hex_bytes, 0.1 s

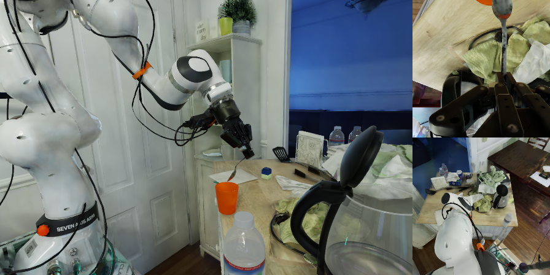R 116 179 617, 41 85 -34, 67 -2 75, 8. Camera 384, -1 20 98, 100 4 0

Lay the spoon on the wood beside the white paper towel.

80B800807800800800FFF
